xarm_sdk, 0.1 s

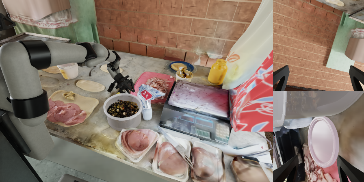R 449 -295 62, -30 -79 -54, 17 52 -84, 56. L 273 257 444, 94 5 -35, -16 94 -29, 89. Camera -285 -588 681, 75 26 -61, 33 -94 0
right.set_servo_cartesian([448.6, -295.4, 62.1, -122.8, -1.4, 160.0])
right.set_gripper_position(533)
left.set_servo_cartesian([273.2, 256.8, 443.5, -140.2, 62.9, -133.8])
left.set_gripper_position(840)

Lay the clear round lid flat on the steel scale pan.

right.set_servo_cartesian([447.3, -298.2, 47.5, -122.8, -1.2, 160.0])
right.set_gripper_position(550)
